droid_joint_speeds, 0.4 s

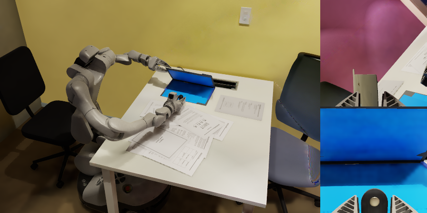R joints -4 -29 -92 -96 64 1 15, 463 306 37, 9 98 -19, 100 -9 0, 38. L joints 140 23 -62 -116 -31 -44 -39, 317 453 159, 93 -36 1, -25 -66 -71, 25. Camera 932 -1404 1175, -28 78 -56, 94 34 0

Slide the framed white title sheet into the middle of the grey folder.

[0.00, 0.00, 0.00, 0.00, 0.00, 0.00, 0.00, 0.58, 0.00, 0.00, 0.00, 0.00, 0.00, 0.00, 0.00, 0.78]
